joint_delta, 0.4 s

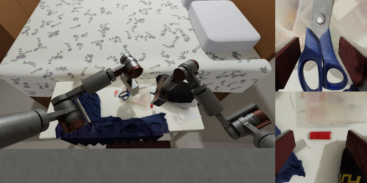R joints 134 -83 -127 -78 41 96 -34, 447 -97 95, 10 29 -95, 96 -30 1, 63. L joints -125 -107 148 -60 -21 93 0, 507 54 77, 0 0 -100, -85 -53 0, 43. Torso joints 112. Base. Head 0 60. Camera 66 0 827, 51 0 -86, 0 -100 0

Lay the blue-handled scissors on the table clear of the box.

R500500500500500500500499 L512543524425478524586457 B500500500 E500499
